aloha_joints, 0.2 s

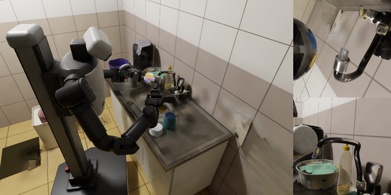R joints -30 -22 42 -99 -125 28 -16, 452 166 246, 31 95 -11, 4 -12 -99, 92. L joints 27 31 20 -110 155 36 10, 437 269 227, 85 -52 5, 19 39 90, 11. Camera 228 -883 936, 11 79 -60, 99 -13 0
[0.476, 0.549, 0.345, -1.924, 2.714, 0.628, 0.183, 0.12, -0.521, -0.378, 0.740, -1.723, -2.173, 0.494, -0.283, 1.00]

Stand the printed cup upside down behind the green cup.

[0.477, 0.547, 0.345, -1.930, 2.714, 0.623, 0.187, 0.45, -0.521, -0.378, 0.740, -1.723, -2.173, 0.494, -0.283, 1.00]
